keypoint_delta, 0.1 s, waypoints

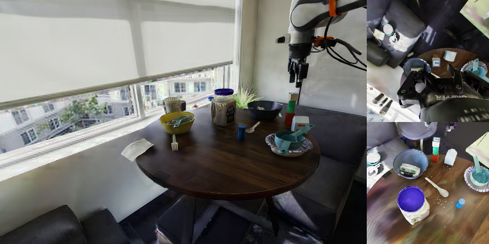R 478 179 810, 10 99 9, -14 11 -98, 70. Camera 374, -3 37 93, 100 7 0

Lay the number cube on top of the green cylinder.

R498468499500500503500500494
